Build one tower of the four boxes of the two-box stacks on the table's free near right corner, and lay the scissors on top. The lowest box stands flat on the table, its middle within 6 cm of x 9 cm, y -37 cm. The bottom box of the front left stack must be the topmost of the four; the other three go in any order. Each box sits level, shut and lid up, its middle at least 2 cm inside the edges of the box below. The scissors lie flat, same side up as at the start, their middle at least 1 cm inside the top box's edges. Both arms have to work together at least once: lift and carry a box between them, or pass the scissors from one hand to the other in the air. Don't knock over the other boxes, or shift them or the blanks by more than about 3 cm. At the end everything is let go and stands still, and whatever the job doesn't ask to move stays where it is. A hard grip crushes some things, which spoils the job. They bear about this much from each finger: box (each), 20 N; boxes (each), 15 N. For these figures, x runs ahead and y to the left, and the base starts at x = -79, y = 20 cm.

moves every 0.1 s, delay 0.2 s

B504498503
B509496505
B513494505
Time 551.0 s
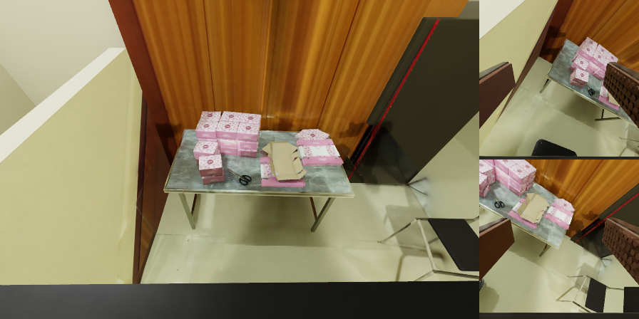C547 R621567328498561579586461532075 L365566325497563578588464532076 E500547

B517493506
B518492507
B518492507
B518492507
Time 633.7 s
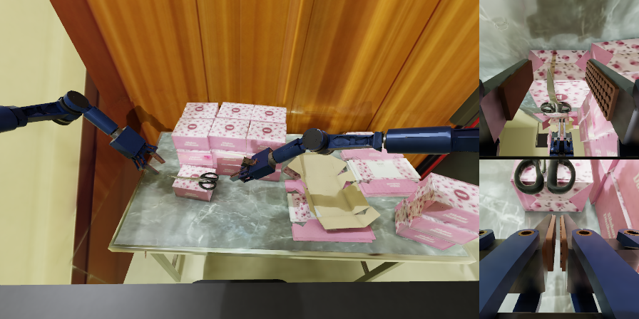C547 R488664368429570513518499598004 L420660380555583490518499598049 E500547

hold
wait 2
R497504500 L501505496
R494508501 L502510493
R492509501 L502511491
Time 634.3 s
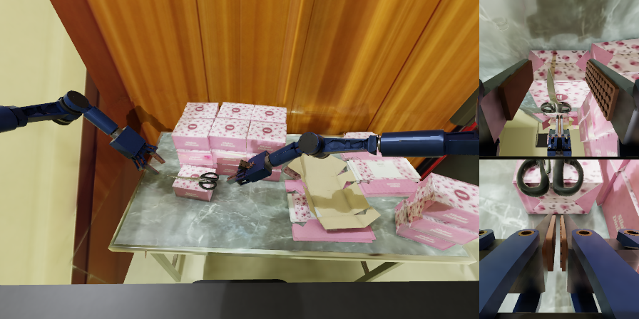C547 R487665369430570514519499598004 L421660379555583490519499598049 E500547

R493506501 L501508493
R493506500 L504508497
R493508501 L507511500
R492508501 L508512500
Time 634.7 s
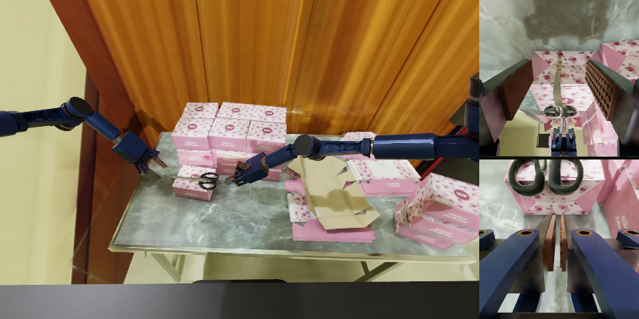C547 R484668369430570514519500598004 L422665377555583490518499598049 E500547

R493507500 L506510500
R493507500 L507509501
R492507501 L508510501
R492507501 L509511501
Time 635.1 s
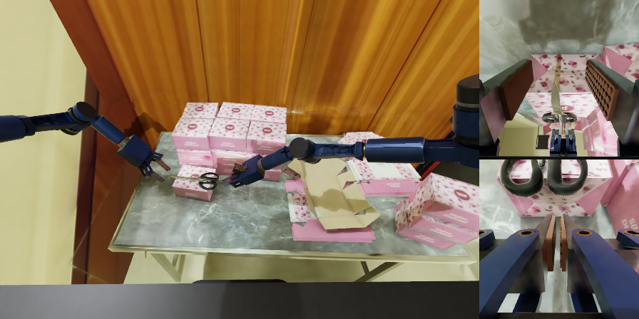C547 R481671370430570514519499598004 L425669377555583490518499598049 E500547

R493506501 L508510501
R494506501 L507509500
R494506500 L506508500
R494505500 L506507500
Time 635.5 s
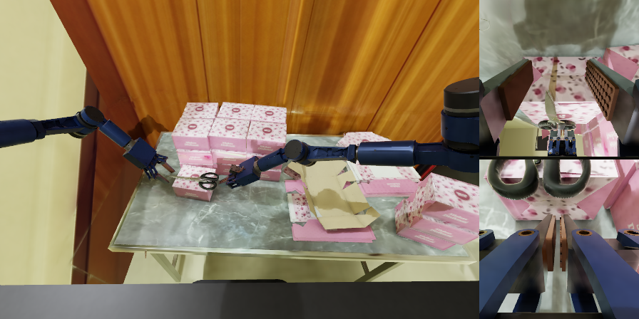C547 R478674371429569514519499598004 L428673378555583490518499598049 E500547

R494505501 L506507500
R495504501 L505506500
R496504500 L505505500
R496503500 L505505500
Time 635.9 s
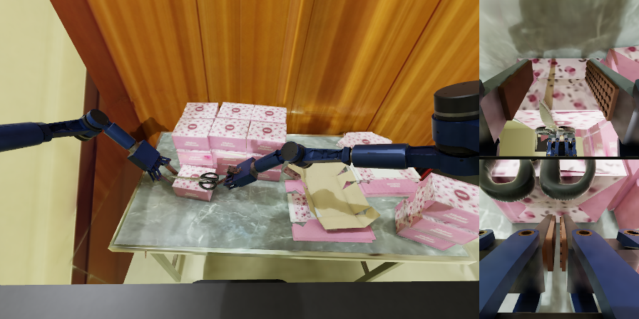C547 R476676371429569514519499598004 L431676378555583490518499598049 E500547

R496502500 L504504500
R496502500 L504504500
R496503500 L504503499
R497502500 L503503499
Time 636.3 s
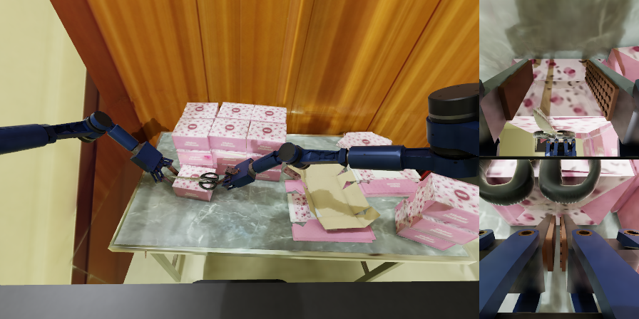C547 R474677371429569514519499598004 L432677378555583490518499598049 E500547

R497502500 L502503500
R498501501 L502502500
R498500500 L502501500
R498500500 L503500499
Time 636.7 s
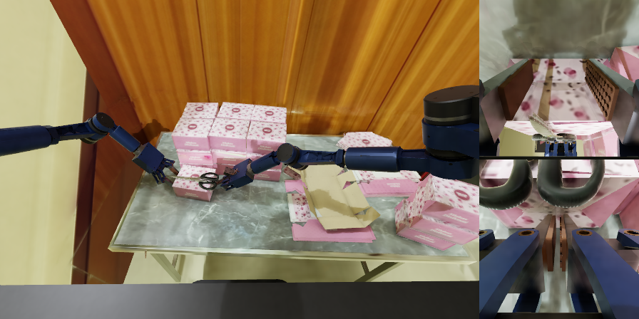C547 R473677371429569514519500598004 L433678378555583490519499598049 E500547

R498500500 L503500499
R498500501 L502500500
L502500500
R498500500 L502500499
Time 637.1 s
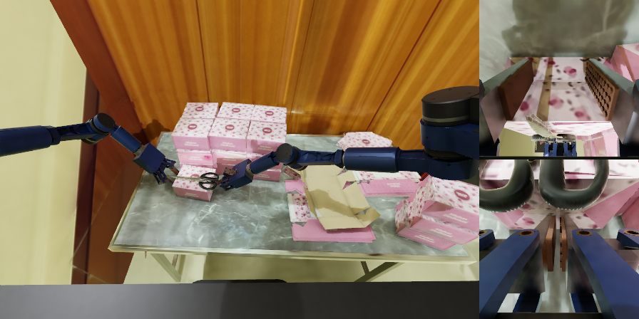C547 R473678371430570514519500598004 L434678378555583490518499598049 E500547

R498500500 L502500499
R498500501 L502500500
L503500500
R498499500 L503500499
